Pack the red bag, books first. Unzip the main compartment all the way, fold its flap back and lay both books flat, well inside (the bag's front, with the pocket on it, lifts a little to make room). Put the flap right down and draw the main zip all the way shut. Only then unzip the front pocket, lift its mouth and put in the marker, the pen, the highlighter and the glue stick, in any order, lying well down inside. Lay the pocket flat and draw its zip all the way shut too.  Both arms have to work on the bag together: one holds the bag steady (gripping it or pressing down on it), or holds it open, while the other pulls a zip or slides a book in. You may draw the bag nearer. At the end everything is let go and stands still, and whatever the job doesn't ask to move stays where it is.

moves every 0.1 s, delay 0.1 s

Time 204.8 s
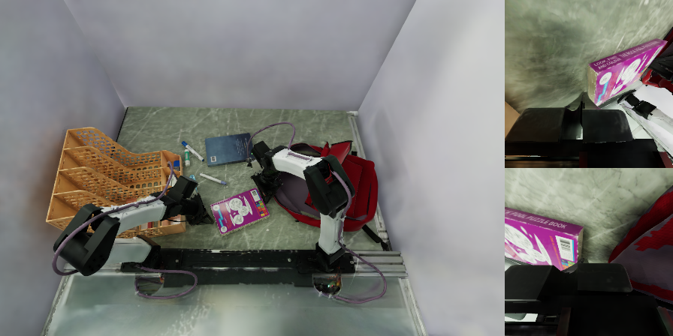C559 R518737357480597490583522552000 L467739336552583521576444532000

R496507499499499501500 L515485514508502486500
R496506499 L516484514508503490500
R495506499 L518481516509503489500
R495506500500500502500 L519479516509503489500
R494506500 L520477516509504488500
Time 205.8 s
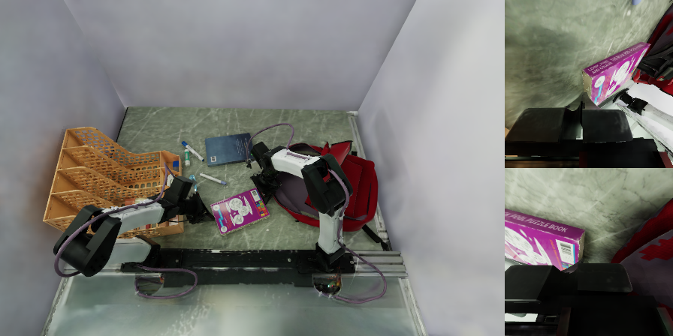C559 R517738357479597489582524551000 L468737339557578525573438529000

R493510497 L523471518510504486500
R493510497 L523471518510504487500
R493510497 L523471518510504487500
R493510497 L523471518510504487500
R493510497 L523471518510504487500
R493510497 L522471518510504487500
R493510497 L522471518510504487500
R493510497 L522472518510504487500
R493510497 L522472518510504487500
R489511495499499503500 L523470522510504487500
R486512493499499503500 L523467526510504487500
R486512493499499503500 L523465525510504487500
R486511493499499504500 L523464525511504487500
R486511493499498504500 L524457524512504487500
R486511493499498504500 L524451524512504486500
R486512493499498504500 L525444525513504486500
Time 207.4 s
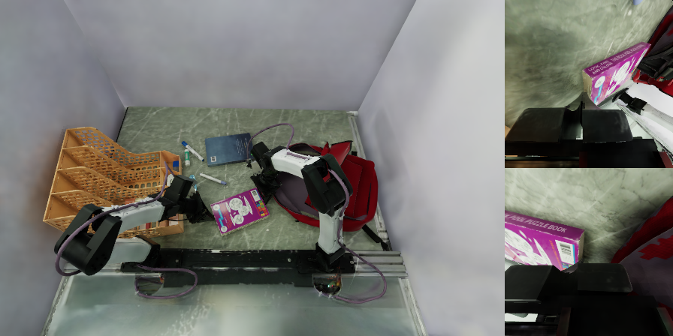C559 R517738357479597489583524550000 L468735339556580523573439531000

R486512493499498504500 L526439526513504486500
R487512493499497504500 L527438526514503485500
R487512493499497504500 L528438526514503484500
R487512493499497504500 L528440525515503483500
R488512493499497503500 L527442524514502483500
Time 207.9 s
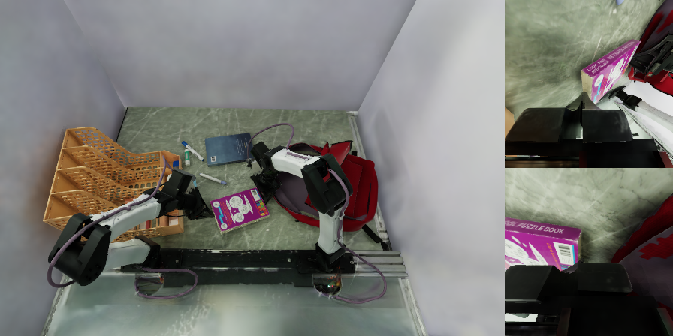C559 R517738357479597489584524549000 L469727340556579523573439531000

R488512493499497503500 L527444523513502483500
R488512493499497503500 L527446522513502483500
R489512494499497503500 L528449521512502483500
R489512494499496503500 L528451521511501483500
R490512494500496503500 L529452520511501484500
